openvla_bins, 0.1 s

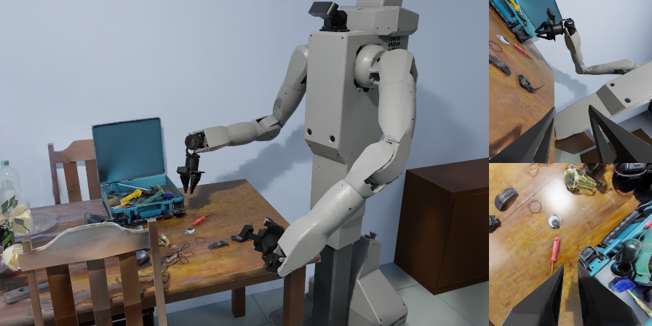R -239 119 1879, -12 99 2, -95 -12 28, 22. L 70 214 1506, -16 -45 88, 46 -82 -33, 52. Base. Head -23 60. Camera 894, 0 -94 -34

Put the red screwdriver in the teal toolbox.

133 132 126 126 132 131 77 128 128 128 128 128 128 153 128 128 128 128 128
